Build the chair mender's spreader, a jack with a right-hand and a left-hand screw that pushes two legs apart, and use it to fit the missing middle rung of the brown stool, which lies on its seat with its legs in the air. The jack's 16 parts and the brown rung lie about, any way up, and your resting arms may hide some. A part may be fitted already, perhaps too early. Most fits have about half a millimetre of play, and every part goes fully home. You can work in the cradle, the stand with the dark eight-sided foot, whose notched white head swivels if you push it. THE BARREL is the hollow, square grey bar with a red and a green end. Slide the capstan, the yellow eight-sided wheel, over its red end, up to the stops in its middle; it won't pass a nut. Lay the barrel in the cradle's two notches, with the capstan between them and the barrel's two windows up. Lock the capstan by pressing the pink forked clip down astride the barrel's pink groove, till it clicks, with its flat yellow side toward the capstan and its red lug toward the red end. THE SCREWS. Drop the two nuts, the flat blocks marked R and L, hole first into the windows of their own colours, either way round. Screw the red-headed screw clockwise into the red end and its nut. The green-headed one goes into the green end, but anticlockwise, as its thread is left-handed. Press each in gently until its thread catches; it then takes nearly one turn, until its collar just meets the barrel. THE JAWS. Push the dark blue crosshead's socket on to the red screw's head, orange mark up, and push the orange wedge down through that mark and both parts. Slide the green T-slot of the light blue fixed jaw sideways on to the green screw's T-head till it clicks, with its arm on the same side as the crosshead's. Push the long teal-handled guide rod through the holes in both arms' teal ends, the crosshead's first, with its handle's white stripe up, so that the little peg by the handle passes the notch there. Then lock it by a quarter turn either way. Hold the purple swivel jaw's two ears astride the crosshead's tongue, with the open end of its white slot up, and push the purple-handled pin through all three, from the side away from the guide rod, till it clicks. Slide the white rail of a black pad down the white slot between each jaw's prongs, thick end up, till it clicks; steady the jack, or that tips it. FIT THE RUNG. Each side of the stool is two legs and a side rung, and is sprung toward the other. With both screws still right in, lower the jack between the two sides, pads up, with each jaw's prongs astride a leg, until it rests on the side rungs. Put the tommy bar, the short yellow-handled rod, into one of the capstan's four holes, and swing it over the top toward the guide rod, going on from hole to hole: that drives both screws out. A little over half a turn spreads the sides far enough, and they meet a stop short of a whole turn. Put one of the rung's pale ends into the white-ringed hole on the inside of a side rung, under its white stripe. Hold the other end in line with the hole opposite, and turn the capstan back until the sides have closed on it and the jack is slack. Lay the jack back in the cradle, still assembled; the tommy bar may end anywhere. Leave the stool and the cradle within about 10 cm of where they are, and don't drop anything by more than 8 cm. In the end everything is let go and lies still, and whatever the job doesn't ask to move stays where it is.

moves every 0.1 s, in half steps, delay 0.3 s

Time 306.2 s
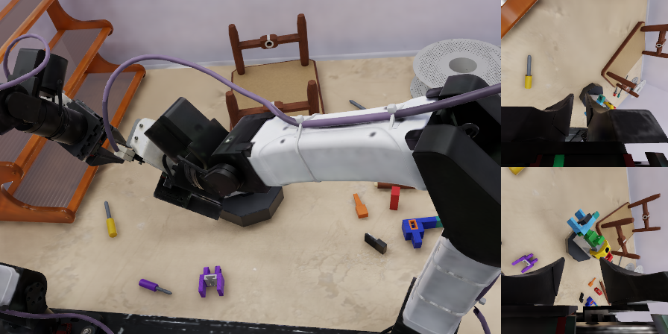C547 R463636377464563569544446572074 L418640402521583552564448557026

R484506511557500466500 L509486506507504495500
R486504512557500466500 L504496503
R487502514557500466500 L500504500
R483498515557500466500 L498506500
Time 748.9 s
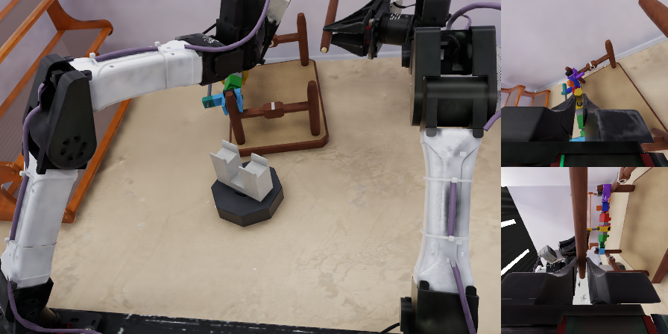C547 R518623451411500546499600497018 L480624459512527596584549476014

L453484502499496439490
L453488503499496437490
L451492503499496437490
L451496503499496437490
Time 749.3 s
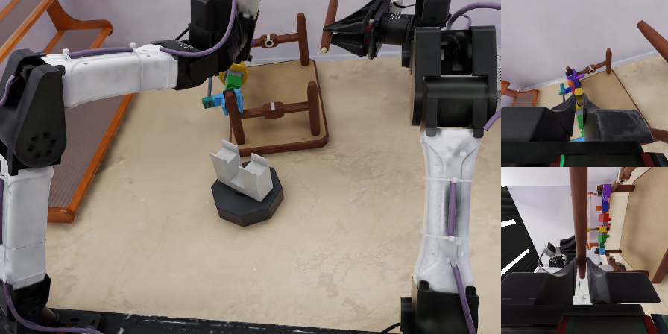C547 R518623451411500546499600497018 L475622458520522595593528474014

L453500503497496436490
L453502503497498438490
L455506502497498438490
L455510502499498439490
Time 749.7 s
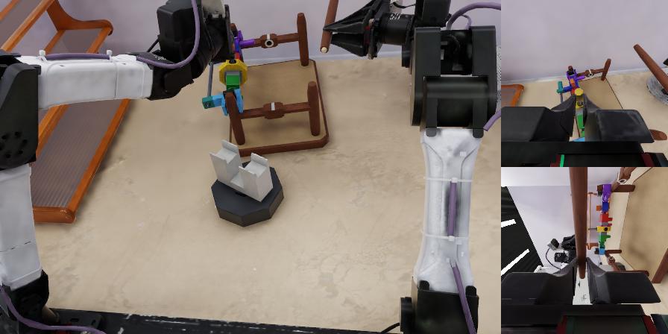C547 R518623451411500546499600497018 L468621458525515596597500474014

L457514502499498439490
L457516502497500438490
L459520503497500436490
L461524503497500436490
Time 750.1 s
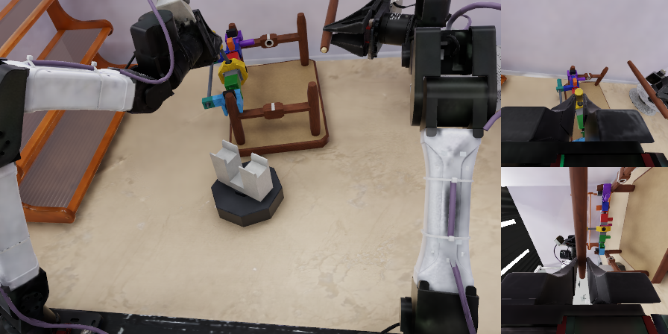C547 R518623451411500546499600497018 L462621458528508596593473475014

L463526501497500436490
L467528502499500439490
L471528505501500441490
L479524506501500451490
